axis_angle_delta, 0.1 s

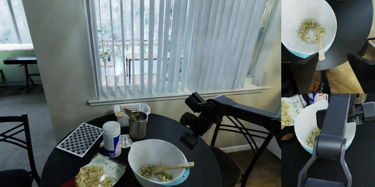R 427 112 312, 38 2 -93, 48 -86 17, 63. Camera -98 517 818, 87 -26 -41, -28 -96 2

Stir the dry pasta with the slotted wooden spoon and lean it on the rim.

position: 0.2 0.8 -1.1; rotation: -0.46 0.63 0.62 3.1; gripper: 6.2
